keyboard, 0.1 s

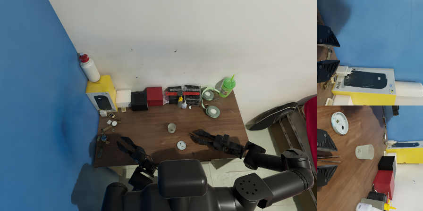R 232 1116 381, -84 35 42, 45 0 89, 28. L -245 1039 328, -80 5 60, 60 0 80, 27. Camera 1146, -1 88 48, 100 1 0

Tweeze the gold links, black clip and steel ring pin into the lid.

R> r1 w1 z2
